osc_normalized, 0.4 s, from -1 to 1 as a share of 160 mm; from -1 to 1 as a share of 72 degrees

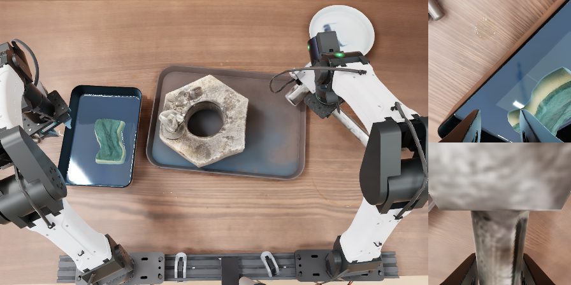R 390 -263 66, 11 -31 -94, 62 -72 31, 31. L 322 399 94, -10 -7 -99, 61 -79 0, 30. Camera 28 40 913, 30 -1 -95, -2 -100 1

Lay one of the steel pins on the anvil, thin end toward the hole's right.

[0.023, 0.000, 0.121, -0.060, -0.100, 0.153, 1.00, 0.002, 0.287, -0.069, -0.026, 0.013, 0.182, 0.38]
